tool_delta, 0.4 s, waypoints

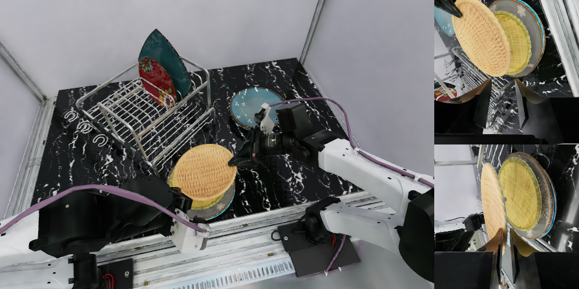R 46 574 338, -84 51 18, 53 85 7, 6. L -98 532 213, 53 73 43, -25 62 -75, 35. Camera 716, 0 82 57, 100 0 0

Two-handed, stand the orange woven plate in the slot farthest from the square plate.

R516426461466504480494 L405480436521472461501
